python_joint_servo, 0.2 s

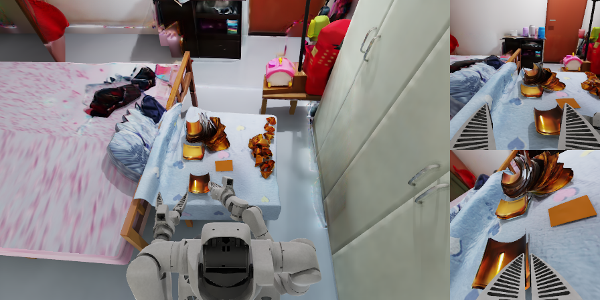R joints -62 -5 -27 -119 48 -45 -33, 486 99 64, 67 44 -60, 14 -87 -48, 7. L joints 126 -18 -6 -164 4 18 -20, 343 258 242, 94 -1 -35, 0 -100 2, 119. Camera -170 -17 1381, 56 3 -83, 1 -100 -2
right.servo_j([-1.078, -0.085, -0.469, -2.073, 0.834, -0.780, -0.572])
right.gripper.move(0.007)
left.servo_j([2.194, -0.319, -0.107, -2.866, 0.074, 0.309, -0.353])
left.gripper.move(0.119)

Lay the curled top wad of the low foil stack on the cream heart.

right.servo_j([-1.094, -0.099, -0.478, -2.068, 0.821, -0.753, -0.552])
right.gripper.move(0.003)
